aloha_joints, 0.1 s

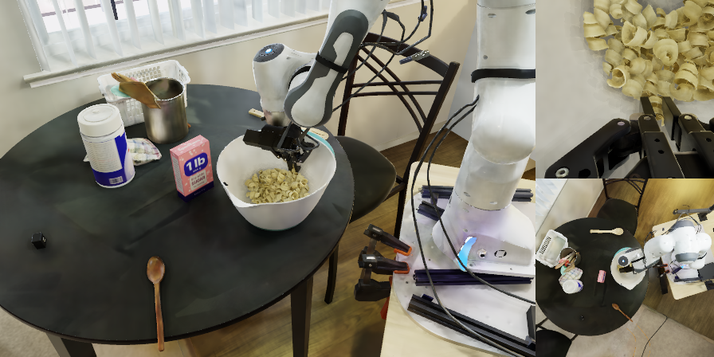R joints -12 15 0 -141 -21 149 106, 427 -116 86, -16 -15 -98, 98 -16 -13, 15. Camera 185 801 839, 25 -72 -64, -95 -32 0
[-0.214, 0.267, -0.003, -2.468, -0.375, 2.606, 1.857, 0.17]

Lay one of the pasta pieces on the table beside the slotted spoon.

[-0.211, 0.157, 0.016, -2.501, -0.329, 2.524, 1.827, 0.16]
